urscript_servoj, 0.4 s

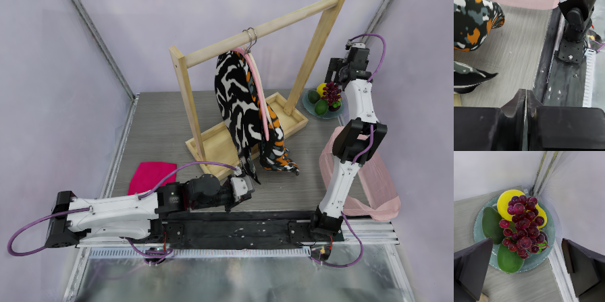R joints -14 133 133 -30 9 -4, 614 -485 222, 80 -35 -50, -32 -94 13, 86. L joints -77 61 44 -4 -1 0, 83 -41 220, 22 -91 -36, -97 -23 0, 0. Camera -113 16 852, 50 2 -87, -1 -100 -2
servoj([-0.2423, 2.3288, 2.3177, -0.5171, 0.1517, -0.0775]) # right
rq_move(1) # right
servoj([-1.3414, 1.0604, 0.7674, -0.0780, -0.0108, 0.0060]) # left
rq_move(255) # left

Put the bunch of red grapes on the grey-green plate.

servoj([-0.2404, 2.3410, 2.3110, -0.5066, 0.1594, -0.0767]) # right
rq_move(0) # right
